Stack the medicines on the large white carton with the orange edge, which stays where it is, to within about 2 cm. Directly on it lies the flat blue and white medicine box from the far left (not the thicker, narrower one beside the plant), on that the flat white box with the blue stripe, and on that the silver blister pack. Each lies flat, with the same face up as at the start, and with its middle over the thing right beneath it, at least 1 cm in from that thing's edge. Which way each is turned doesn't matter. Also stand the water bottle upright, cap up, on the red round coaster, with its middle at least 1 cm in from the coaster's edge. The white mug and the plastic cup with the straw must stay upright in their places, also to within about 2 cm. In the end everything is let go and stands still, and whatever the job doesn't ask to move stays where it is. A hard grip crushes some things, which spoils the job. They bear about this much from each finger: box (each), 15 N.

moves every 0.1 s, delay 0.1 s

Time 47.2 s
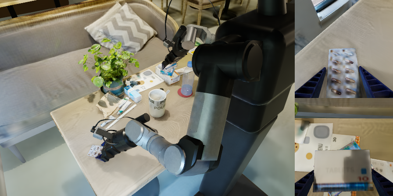C543 R530689521466584542578500563103e614627475 L441710380427566516521500598067e528631324

L503503500500500499495
L503503500500500499495
L503503500500500499495
L503503500500500499495
L503503500500500499495
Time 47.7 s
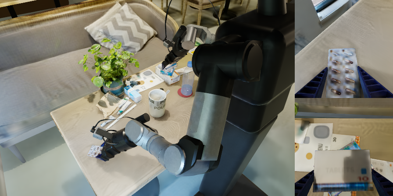C543 R530689521466584542578500563103e614627475 L441710380427566516521500598060e528631324

L503503500500500499495
L503503500500500499495
R500491500 L503503500499500500508
R500482500 L503503500498500500500
R501471499 L503503500
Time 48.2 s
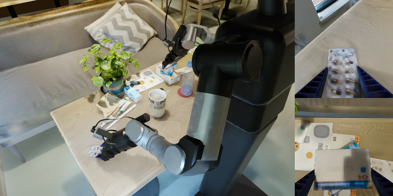C543 R531688521466584542577500563103e614626475 L441710380426566515521501598059e528631324

R503469496 L503503499498500500500
R502471495 L503503499
R501481497 L503503499
R500491499 L503503499501500498500
R500498500 L503503499503500498500
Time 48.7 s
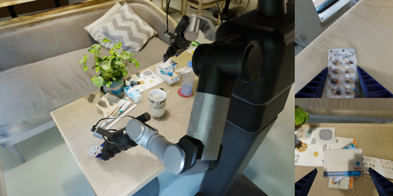C543 R532676519466584542577500563103e615624478 L441710380426566514521502598059e528631324

L503503499503500498500
L502502497503500499500
L502496497501500499500
L502491497498499500500
L501488499497500501500
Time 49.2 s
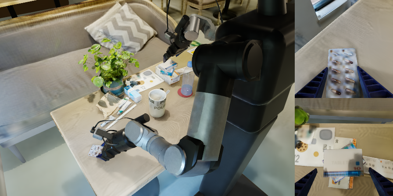C543 R532676519466584542577500563103e615624478 L442709380427567517521498598059e528630323

L500488501
L500491499
L499492499
L499492499
L499492499
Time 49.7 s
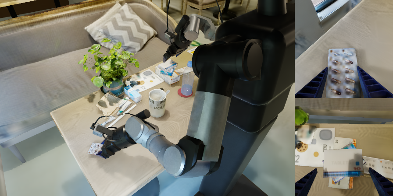C543 R532676519466584542577500563103e615624478 L442705380427567516521500598059e527628321

L499492499
L498493499
L498495499
L499497499
L499498499
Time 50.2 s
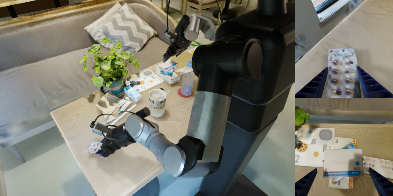C543 R532676519466584542577500563103e615624478 L442703380427567516521500598059e527627320

L499499499
L499499499
L499499499
L499499499
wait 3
R510494504499498500500 L505492509500504499500
R520489507499496499500 L511485517499508499500
R528485513499495498500 L515480524500510499500
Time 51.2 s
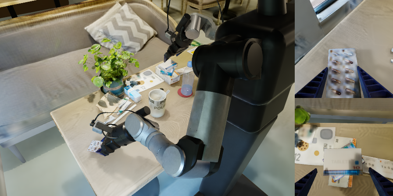C543 R534674520465585540576500565103e617624479 L443700382428567518525501597059e526626319

R529484511498494498500 L519481525500511498500
R531482513498495498500 L518479526500511498500
R521488508499496499500 L513487517500507499500
R521488509499496499500 L513486517500508499500
R527486509498494498500 L516484520499510498500
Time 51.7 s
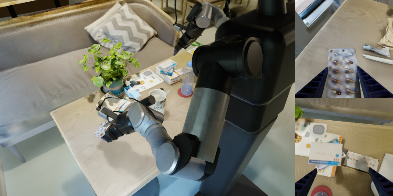C543 R547667525464587534570501572103e628620485 L450691393433568529540500591059e521621316

R532482514499495497500 L517479526499511499500e489492500
R521489508499496498500 L512486518499507499500e495498501
R521489508499496499500e520485510 L512485519500507499500
R527486509499494498500e526480511 L514481523500510499500
R532483514500494497500 L517477528500512499500
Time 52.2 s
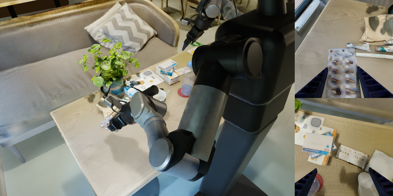C543 R559660529464589528563501578103e638615489 L457683402440571538554501584059e517617316

R520489508499496498500 L511485518500508499500
R522489509499497498500 L512486519500508500500
R527486509498495497500 L515483523500510499500
R533483514499495497500e525475507 L518479529500512499500
R521490509499496498500e520478506 L511486518500507500500
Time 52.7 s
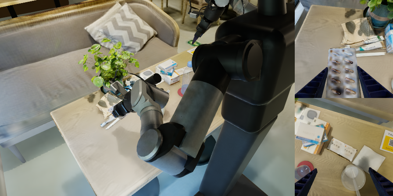C543 R572652534465591523555501583103e646607492 L465674413449572547568500573059e509612317

R510496506 L512486519500508500500
L516485523499511499500
L518479529500513499500
L512487518500508499500e490500510
Re506493501 L511487519500508500500e491502512
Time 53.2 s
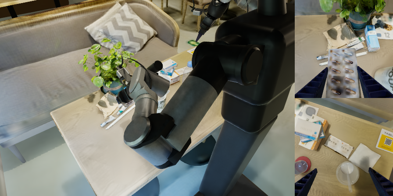C543 R575650536466591521553500585103e650602494 L472666424458573555580500561059e501608322

Re506492502 L515485524499510500500
L518480530500512500500
L512488518500508500500
L511490519500508500500
L517489524500512500500
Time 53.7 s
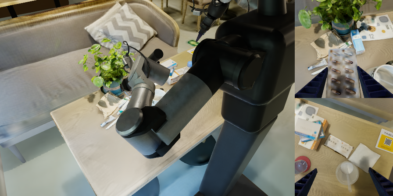C543 R575650536466592521553500585103e651600494 L478660435468573560588500547059e495607329

L516485529501513500500
L516489529501513500500
Re504493501 L516491531501514501500
Re505493501 L515494527501512500500e495507521
L514500528503511500500e499512519
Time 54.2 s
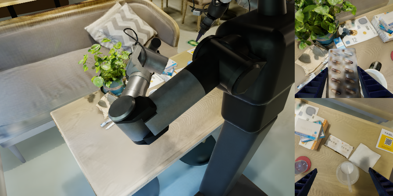C543 R575650536466591521553500585103e652599494 L487654449482572567597501525059e489607339

L515507530503512500500
L514509527503511500500
L514508528502509500500
L517510529502508499500
L519510532502509499500
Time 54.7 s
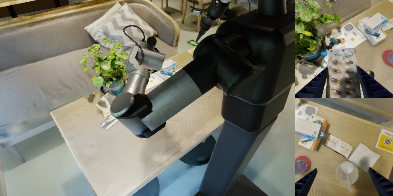C543 R576650536466592521553500585103e652599494 L494657463495569572600501506059e489613349

L511507520501506500500
L511506521501504500500
L515509526501505500500e507515526
L520510531501506499500
L511507520500503499500
